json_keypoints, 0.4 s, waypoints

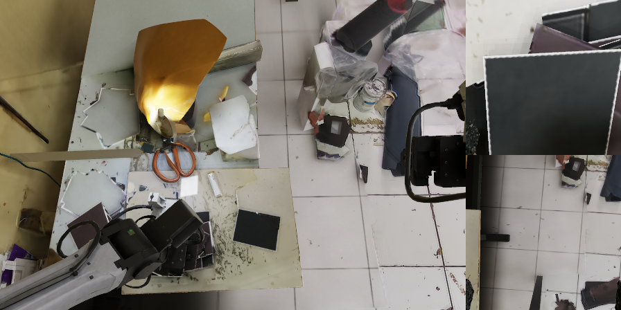R 271 -348 305, 46 3 -89, 1 -100 -2, 94. L 200 102 39, 21 -3 -98, -15 -99 0, 94. Camera 74 -30 799, 40 -2 -92, -4 -100 0
{"right": {"points": [216.5, -350.7, 411.7, 270.7, -290.7, 306.3, 271.5, -404.7, 303.5]}, "left": {"points": [175.0, 105.5, 156.8, 191.6, 46.2, 39.2, 208.3, 158.5, 39.8]}}

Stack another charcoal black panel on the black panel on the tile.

{"right": {"points": [216.3, -350.7, 411.8, 270.5, -290.6, 306.5, 271.4, -404.5, 303.6]}, "left": {"points": [174.6, 105.2, 152.3, 189.7, 44.5, 35.2, 207.8, 156.8, 34.6]}}
